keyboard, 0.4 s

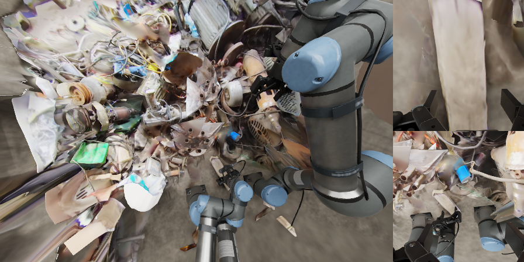R 312 476 166, 2 89 -46, 100 0 4, 88. L 264 864 -221, 2 100 0, 90 -2 44, 79. Camera 913, 9 99 8, 100 -9 0

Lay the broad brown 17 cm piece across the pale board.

L> d33 r7 s60 i1 e26 x1
